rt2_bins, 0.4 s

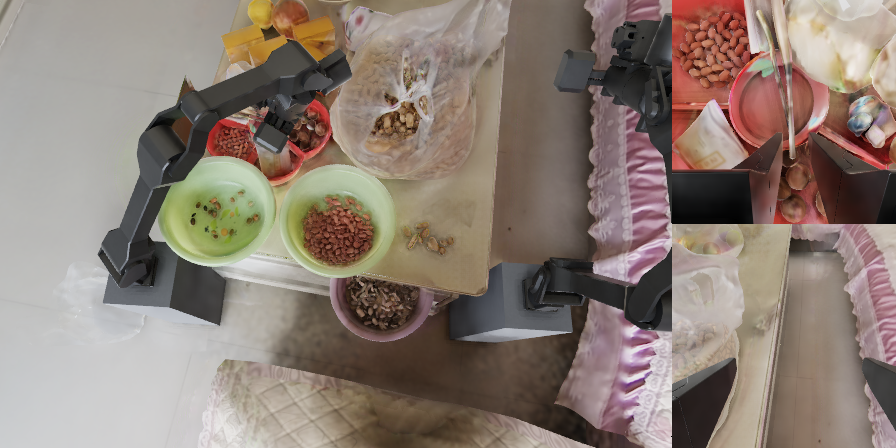R 358 -423 748, 79 -1 -62, -2 -100 -1, 86. L 338 146 540, 24 30 -92, 91 -39 11, 18. Camera -164 9 1386, 30 1 -95, 6 -100 1

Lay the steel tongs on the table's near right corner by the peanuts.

0 128 128 128 128 128 128 0 129 129 122 132 133 130 198
